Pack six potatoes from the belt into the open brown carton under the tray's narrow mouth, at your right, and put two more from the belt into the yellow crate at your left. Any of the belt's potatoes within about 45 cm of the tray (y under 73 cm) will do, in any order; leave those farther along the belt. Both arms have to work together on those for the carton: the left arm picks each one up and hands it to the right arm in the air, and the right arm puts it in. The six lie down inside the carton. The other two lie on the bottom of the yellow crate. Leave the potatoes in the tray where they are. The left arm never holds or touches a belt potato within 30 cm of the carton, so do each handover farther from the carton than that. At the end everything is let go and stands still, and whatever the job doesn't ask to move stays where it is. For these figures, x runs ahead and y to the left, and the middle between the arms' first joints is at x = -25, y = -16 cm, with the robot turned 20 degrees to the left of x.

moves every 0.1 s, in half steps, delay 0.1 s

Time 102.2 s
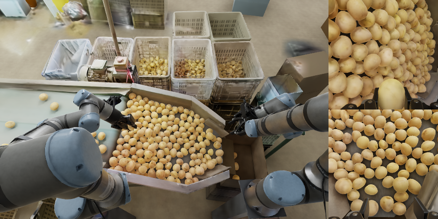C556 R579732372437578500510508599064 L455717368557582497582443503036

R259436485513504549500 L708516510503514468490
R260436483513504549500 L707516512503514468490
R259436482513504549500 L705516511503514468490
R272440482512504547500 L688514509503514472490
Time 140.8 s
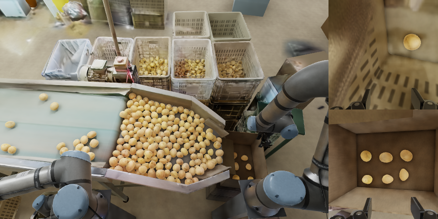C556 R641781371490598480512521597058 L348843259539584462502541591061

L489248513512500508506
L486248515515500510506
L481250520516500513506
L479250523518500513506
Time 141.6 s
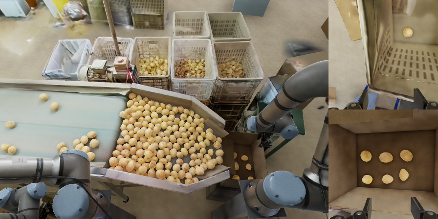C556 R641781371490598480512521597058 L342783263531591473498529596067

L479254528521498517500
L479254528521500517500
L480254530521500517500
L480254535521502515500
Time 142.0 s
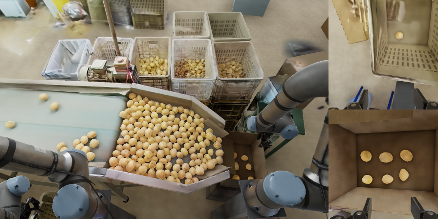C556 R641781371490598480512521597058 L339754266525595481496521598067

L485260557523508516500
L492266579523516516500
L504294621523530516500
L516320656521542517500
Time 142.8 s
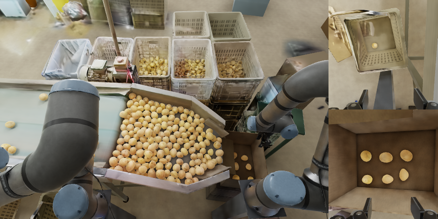C556 R641781371490598480512521597058 L338708293511599494518504598067

L557482739511576510500
L558492742511576510500
L555508733509574509500
L554522728509572509500
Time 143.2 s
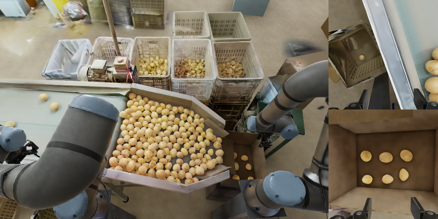C556 R641781371490598480512521597058 L344705322505600497547501588067

L546554691507560508500
L538584656505548507500
L528590606504532504500
L519590565503520504500
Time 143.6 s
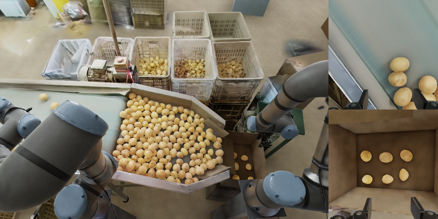C556 R641781371490598480512521597058 L349710346501600499568500573067

L512566535502510501500
L507544517
L504524506
L502512501
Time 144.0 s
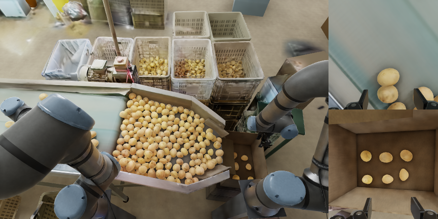C556 R641781371490598480512521597058 L351719352500600500573500569067

L502506501
hold
hold
hold
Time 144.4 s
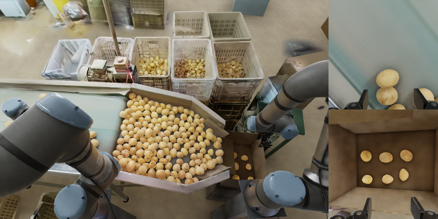C556 R641781371490598480512521597058 L351720352500600500573500568067

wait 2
L499512497
L498526495
L496558494
L497584492
L496594494
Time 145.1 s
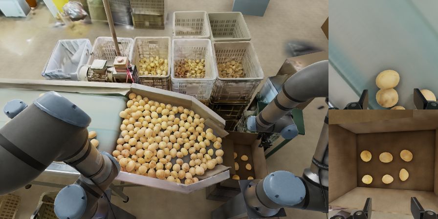C556 R641781371490598480512521597058 L351723352500600500573500568067

L498594495
L497580496
L499566497
L499544497
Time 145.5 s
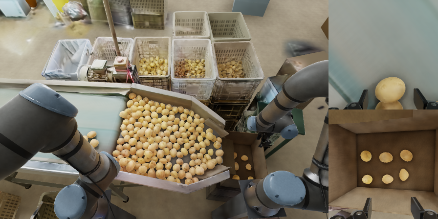C556 R641781371490598480512521597058 L351734351500600500573500568067

L498528499
L498514499499500502460
L498506499499500502460
L498502499499500502460
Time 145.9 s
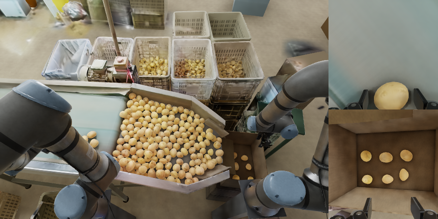C556 R641781371490598480512521597058 L351738351500600500573500568067

hold
L500482500500500500460
L500466500500500500460
L500418500500500500460
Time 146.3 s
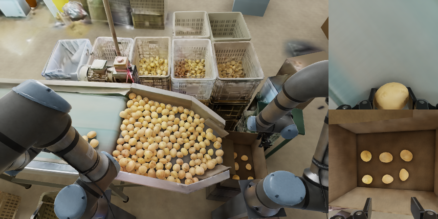C556 R641781371490598480512521597058 L351738351500600499573501568047

L498376499500500500460
L493340479500494500490
L489318459499488497490
L481332412497474496490
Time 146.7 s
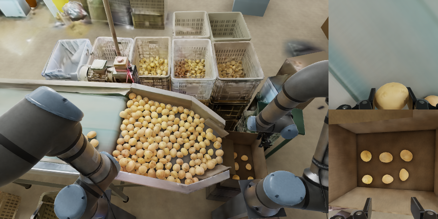C556 R641781371490598480512521597058 L351726350500600499573500569047

L473354375496462496490
L464398330495448493490
L460434299495436493490
L455462278493428492490
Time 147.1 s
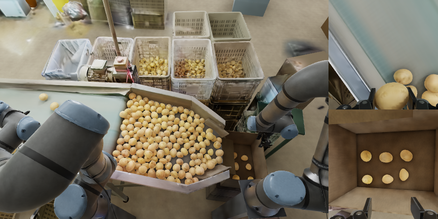C556 R641781371490598480512521597058 L347708337502600498562500578047

L455482265491424491490
L455498260492422489490
L455510258492422489490
L458542267492426489490
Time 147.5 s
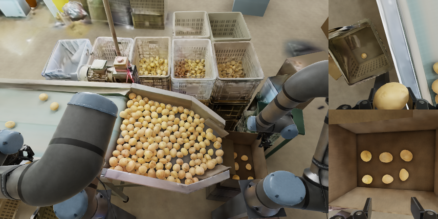C556 R641781371490598480512521597058 L341705310507600496535502594047

L460570276494430490490
L465618310493440492490
L471658340495450493490
L480682387496464496490
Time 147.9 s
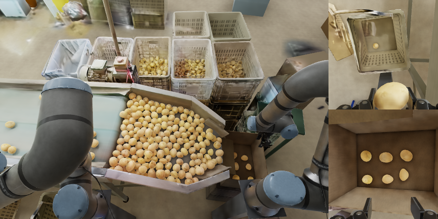C556 R641781371490598480512521597058 L336713283512599495507504600047

L490694426497476496490
L497666456498486499490
L502634479500492500490
L504588488
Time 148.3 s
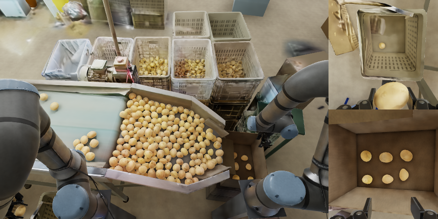C556 R641781371490598480512521597058 L333735272514599495495505600047

L503552495
L502526496
L501512498
L500506500
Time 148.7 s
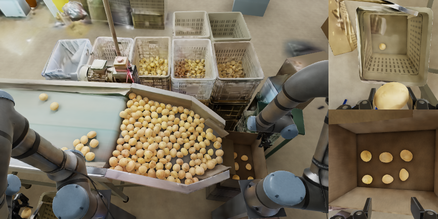C556 R641781371490598480512521597058 L334743271514599495494506600047

hold
hold
hold
hold
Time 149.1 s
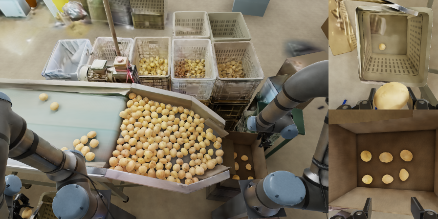C556 R641781371490598480512521597058 L334744271514599496494505600047

hold
L502512501499500497490
L504526502
L510568507499500493490
L518608513498500490490
L528654521498500486490
L533688523497500483490
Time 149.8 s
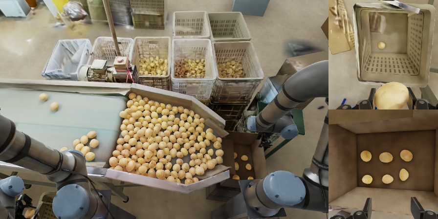C556 R641781371490598480512521597058 L335751272516599496494505600047

L538710526498500481490
L542724528499500479490
L544730529499500479490
L544734529497500479490
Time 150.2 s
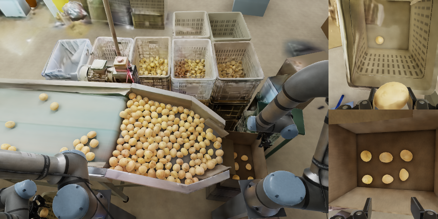C556 R641781371490598480512521597058 L338774275524597495494506600047

L544736529497500479490
L544736529496500480490
L540738527497500483490
L538738523499500484490
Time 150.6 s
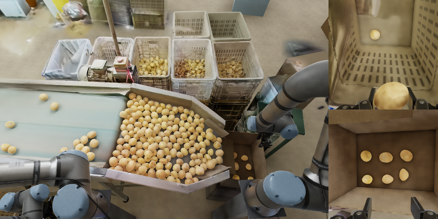C556 R641781371490598480512521597058 L343802278532594495495507600047

L529740519499500488490
L524740514498500490490
L518742509498502495490
L513742506
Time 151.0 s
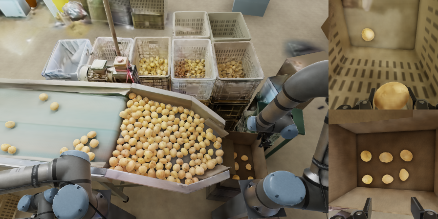C556 R641781371490598480512521597058 L346831280538593494495508600047

L509742504
L507742504
L505730503
L506718501
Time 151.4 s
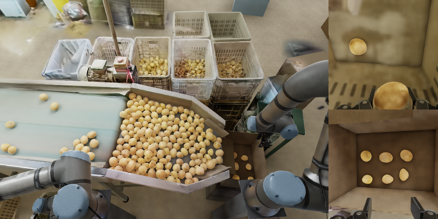C556 R641781371490598480512521597058 L347859281538592494496509600047

L506684501
L506654501
L504614500
L504584500
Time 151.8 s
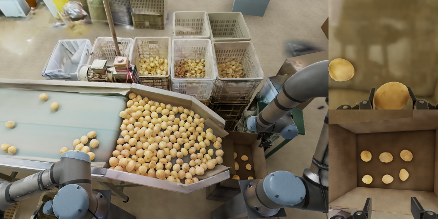C556 R641781371490598480512521597058 L347883281538592494496509600047

L502554501500500500516
L502532501500500500516
L502518501500500500516
L502508501500500500516
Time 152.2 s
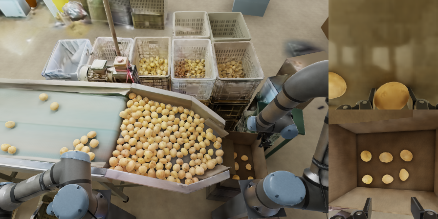C556 R641781371490598480512521597058 L347890281538592494496509600047

L502504501500500500515
hold
hold
hold
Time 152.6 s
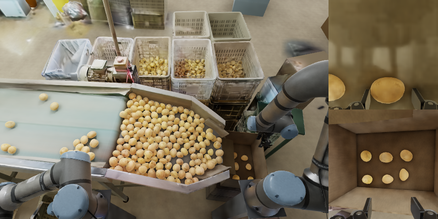C556 R641781371490597480512521597058 L347891281538592494496509600062

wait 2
L500486500
L500472500
L500430500
L496394498
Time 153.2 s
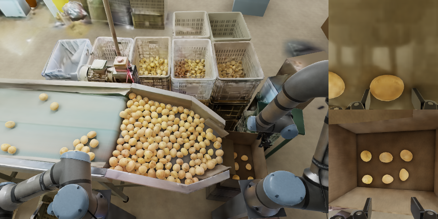C556 R641781371490597480512521597058 L348890281538592494496509600062

L496350498
L496316498
L496292498
L498278499
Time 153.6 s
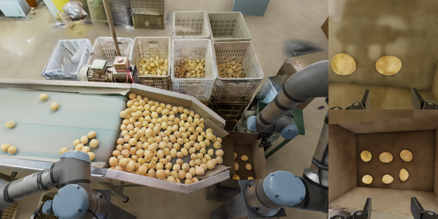C556 R641781371490598480512521597058 L348874281538592494496509600062

L498270499
L498268499
L494268495501500503500
L488268492500500504500
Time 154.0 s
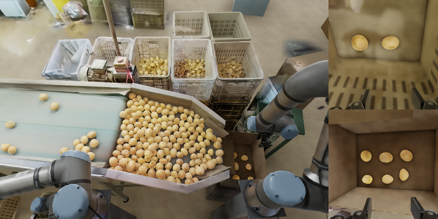C556 R641781371490598480512521597058 L347847281538592494496509600062

L482268487502500510500
L474270480502500514500
L466272474501500521500
L460274469502500523500
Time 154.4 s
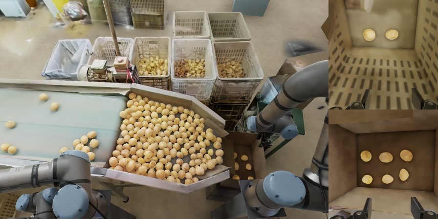C556 R641781371490598480512521597058 L345820280535593494496508600062

L454276466503500526500
L451276464502500528500
L454292466502500528500
L456306467501500525500
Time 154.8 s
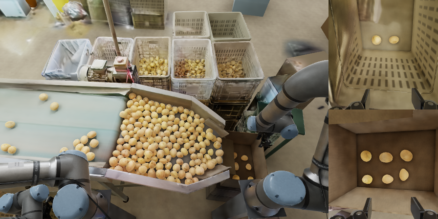C556 R641781371490598480512521597058 L339793276525597495495507600062

L466346474501500521500
L475380479501500516500
L485422486502500510500
L491452491501500507500
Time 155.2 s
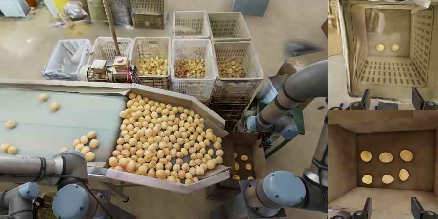C556 R641781371490598480512521597058 L334773272516599495494506600062

L496474496
L499488497
L498494499
hold
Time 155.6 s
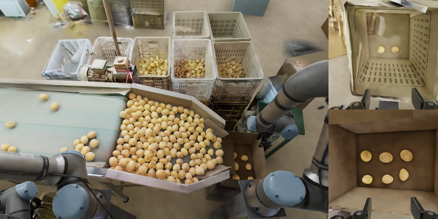C556 R641781371490598480512521597058 L334769272514599496494505600062

hold
hold
hold
hold
